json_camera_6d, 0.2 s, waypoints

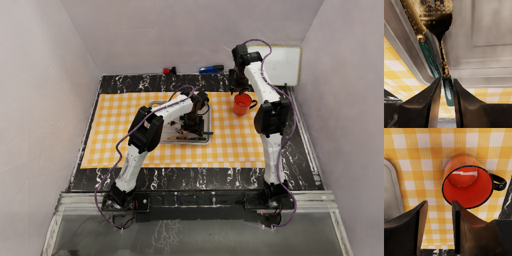R 219 -181 1040, 2 18 98, 100 1 -2, 34. L 39 22 1047, 5 55 84, 18 -83 53, 13. Camera 952, -2 -51 -86
{"right": {"position": [0.219, -0.181, 1.040], "rotation": [0.014, -0.984, 0.176, 1.000, 0.010, -0.022], "gripper": 0.034}, "left": {"position": [0.039, 0.022, 1.047], "rotation": [-0.982, -0.124, 0.140, 0.180, -0.827, 0.532], "gripper": 0.013}}

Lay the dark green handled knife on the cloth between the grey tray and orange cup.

{"right": {"position": [0.219, -0.181, 1.040], "rotation": [0.015, -0.984, 0.177, 1.000, 0.011, -0.023], "gripper": 0.034}, "left": {"position": [0.042, 0.010, 1.033], "rotation": [-0.981, -0.115, 0.158, 0.180, -0.843, 0.506], "gripper": 0.000}}
